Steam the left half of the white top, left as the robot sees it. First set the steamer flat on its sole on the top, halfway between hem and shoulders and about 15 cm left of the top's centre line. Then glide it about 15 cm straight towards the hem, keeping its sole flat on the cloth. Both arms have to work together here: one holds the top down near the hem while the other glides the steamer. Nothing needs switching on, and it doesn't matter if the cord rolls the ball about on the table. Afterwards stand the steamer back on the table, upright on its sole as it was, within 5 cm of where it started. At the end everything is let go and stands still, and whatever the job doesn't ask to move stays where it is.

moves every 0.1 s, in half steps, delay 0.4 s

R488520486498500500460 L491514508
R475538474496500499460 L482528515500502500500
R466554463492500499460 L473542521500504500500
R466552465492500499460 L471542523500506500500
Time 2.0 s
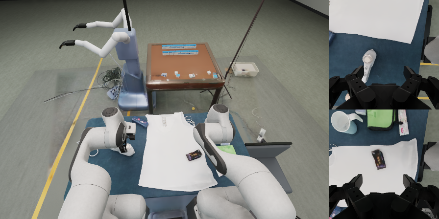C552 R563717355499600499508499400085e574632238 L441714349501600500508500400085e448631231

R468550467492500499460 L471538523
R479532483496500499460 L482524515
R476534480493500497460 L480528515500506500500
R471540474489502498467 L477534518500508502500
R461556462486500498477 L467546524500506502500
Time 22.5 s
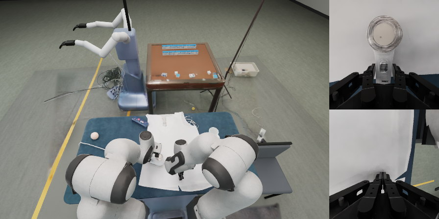C552 R529786317504592460507460409001e557627294 L473773352500600501482501402036e451624279

R500506500 L502506477
R500506500 L502506477
R500506500 L504506475
R500506500 L504506475
R500506500 L502506475
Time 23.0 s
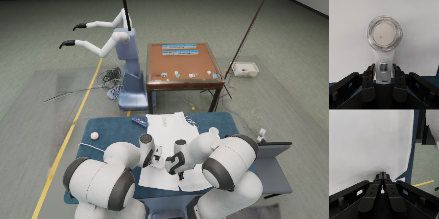C552 R529786317504592460507460409001e557627294 L474773347500600501482501402036e451624276

R500506500 L502506473
R500506500 L503506479
R500506500 L503506481
R500506500 L503506483
R500506500 L503506483
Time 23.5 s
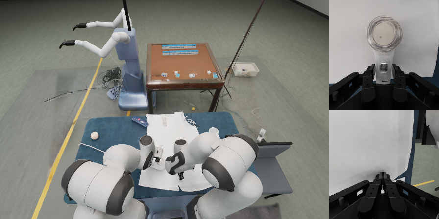C552 R529786317504592460507460409001e557627294 L474773344500600501483501402036e451624274

R500506500 L503506483
R500506500 L503506483
R500506500 L503506483
R500506500 L503506483
R500506500 L503506483
R500506500 L503506483
R500506500 L501506484
R500506500 L501506484
R500506500 L501506484
R500506500 L501484484
R500506500 L500462486
R499488504 L473454498
R499472506 L450462516
R499464506 L443478526
R501456504 L447490525
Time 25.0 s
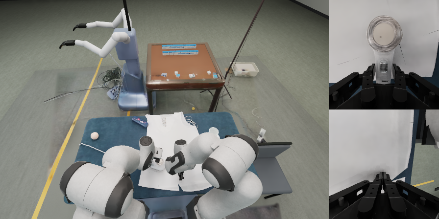C552 R529787317504592460507460409001e557627294 L474771343500600501483501402036e450623271

R503456506 L448494527
R503454506 L436500531
R501452506498500498540 L435500533
R501452506498500498540 L440500532500498500490
R501452508498500498540 L440500530
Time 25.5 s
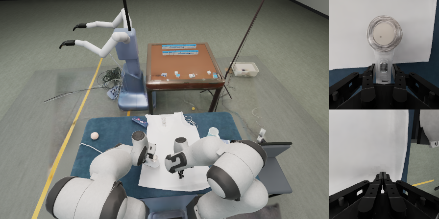C552 R528780318504592461508461408001e560625286 L463764347500600500483500402036e446623264

R503452506498500500540 L438500530
R501452506500500500540 L436500533
R501452506500502500540 L438500530
R503456504498500498540 L438500529
R503462504498500498535 L438498530500498500490
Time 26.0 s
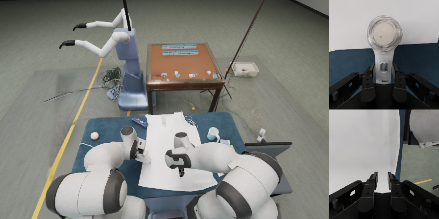C552 R528768320504592460508460409027e565623274 L446764355500600500484500401036e445623270

R501466506498500498525 L440498532
R502478502500500500516 L438500530
R504490499500500500507 L440500530
R504498497 L440500530
L466498518
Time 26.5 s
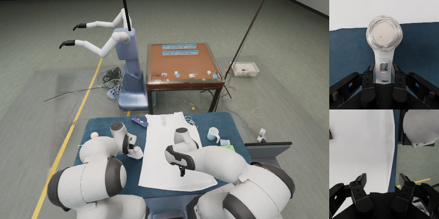C552 R528758322504592460508460409073e568623266 L430764363500600501485501401036e443624277

L480512511
L482520511
L472524515
L474516514
L487508508
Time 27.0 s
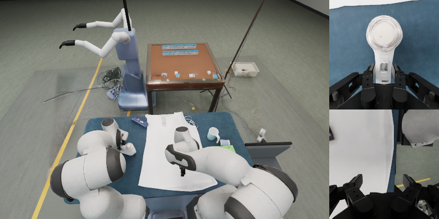C552 R528757322504592461508460409084e569624264 L417765369499600500485500401036e441626285

L495510505
L498514502
L500516502
L500514502
L500512502
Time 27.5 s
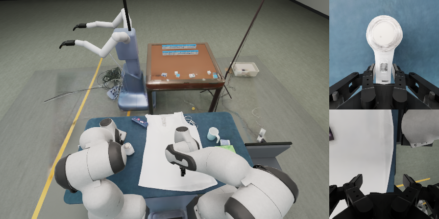C552 R528756322504592460508460409084e569624264 L412769371500600500485500401036e440627291

L500508502
L500506502
hold
hold
hold
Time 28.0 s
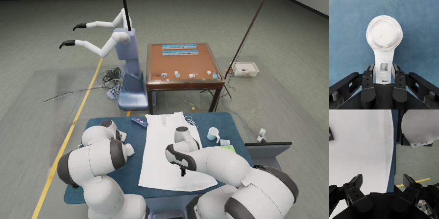C552 R528756322504592460508460409084e569624264 L412773371500600500485500401036e440628294

hold
L500500502500500500540
L500500502500500500540
L500480500500500500540
L502462498498500500540
L501430496498500500532
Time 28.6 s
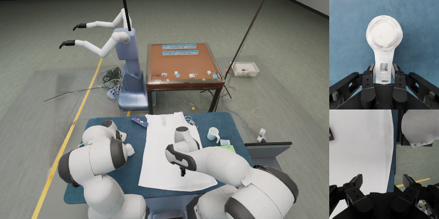C552 R528756322504592460508460409084e569624264 L412773372500600500485500401036e440628294

L499414494498498500523
L499406494498498500515
L499406494498500500506
L499420496
L499434494
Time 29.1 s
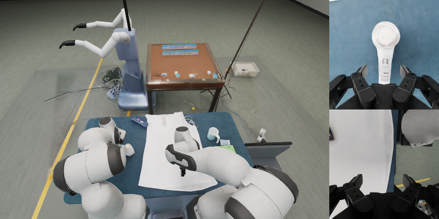C552 R528756322504592460508460409084e569624264 L412763372500600501485501401074e440626287

L501470496
L502494498
L499508496
L498504498
hold
